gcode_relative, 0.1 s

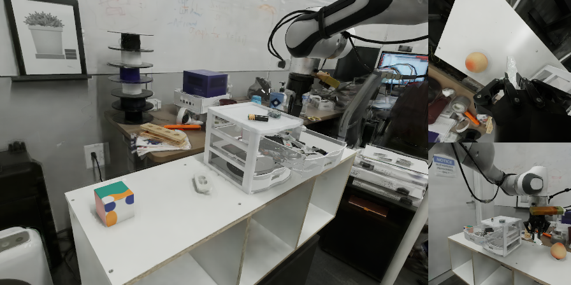R 738 -212 104, 0 0 -100, -66 75 0, 26. Camera 278 504 365, 70 -59 -40, -61 -79 9

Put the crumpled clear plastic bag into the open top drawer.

G91 G1 X-0.7 Y0.6 Z2.8 A0.1 B0.1 C0.4 S0.1
